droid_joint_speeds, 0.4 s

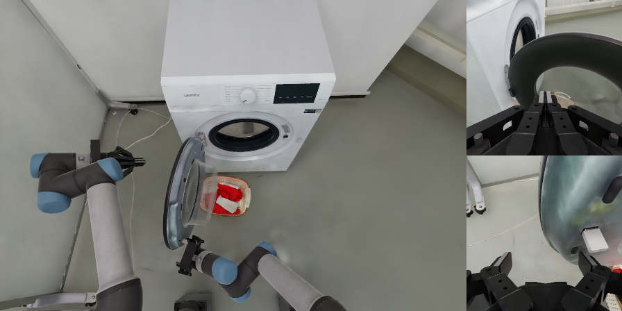R joints -139 -78 133 -186 -71 -21, 266 265 417, 25 64 -72, 93 -36 0, 85. L joints -158 -74 78 -82 -149 104, 567 390 673, 22 -84 -50, -97 -25 0, 1. Camera 224 58 1468, 41 -1 -91, -4 -100 0

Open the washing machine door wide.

[0.08, 0.09, -0.12, 0.00, -0.05, 0.07, 0.00, 0.00, 0.00, 0.00, 0.00, 0.00, 0.00, 1.00]
